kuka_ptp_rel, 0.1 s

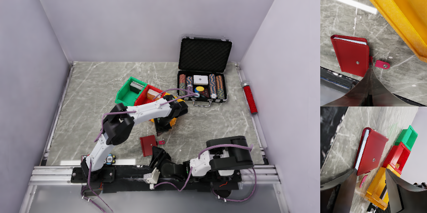R joints 93 97 17 42 33 -68, 103 7 37, 52 70 -48, 27 40 88, 50. L joints -59 127 104 -81 -13 -75, 198 -3 65, 8 31 -95, 26 -93 -28, 0. Camera -178 11 960, 51 -3 -86, -1 -100 2

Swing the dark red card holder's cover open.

R: PTP_REL {A1 -0.70, A2 -1.26, A3 0.44, A4 -1.45, A5 -0.57, A6 -0.40}
